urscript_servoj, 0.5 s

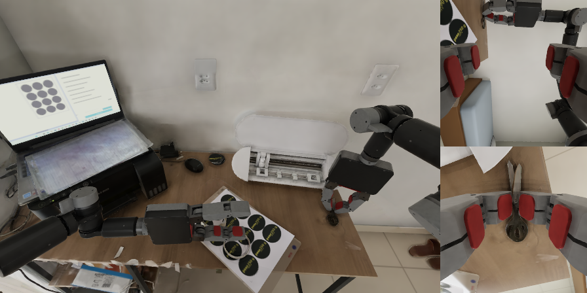R joints -23 89 -136 18 43 -80 -145, 518 -438 5, 0 1 -100, -42 -91 -1, 12. L joints 45 86 -34 -38 -143 59 22, 374 -77 151, 7 -100 0, 0 0 100, 106. Torso joints 29. Base. Camera 76 0 702, 74 -1 -67, 1 -100 2
servoj([-0.4045, 1.5564, -2.3649, 0.3179, 0.7434, -1.3936, -2.5236]) # right
rq_move(227) # right
servoj([0.7880, 1.5048, -0.5894, -0.6622, -2.5038, 1.0306, 0.3767]) # left
rq_move(0) # left
set_torso([0.029])
set_base([0.000, 0.000, 0.0000])

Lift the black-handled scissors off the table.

servoj([-0.3226, 1.5488, -2.3675, 0.3364, 0.7655, -1.4963, -2.5188]) # right
rq_move(229) # right
set_base([0.000, 0.000, -0.0001])
